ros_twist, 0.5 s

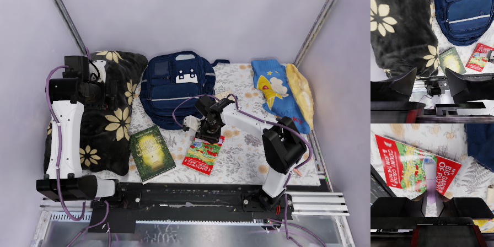R 251 -87 64, 2 23 -97, 99 -11 0, 23. L 272 314 297, 57 -3 -82, -7 -100 -1, 82. Camera -186 4 946, 51 2 -86, 2 -100 -2

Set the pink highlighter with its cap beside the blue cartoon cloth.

right_twist: {linear: {x: -0.001, y: 0.000, z: -0.003}, angular: {x: -0.01, y: 0.00, z: 0.01}}
right_gripper: {position: 0.000}
left_twist: {linear: {x: 0.000, y: 0.000, z: 0.000}, angular: {x: 0.00, y: 0.00, z: 0.00}}
left_gripper: {position: 0.082}
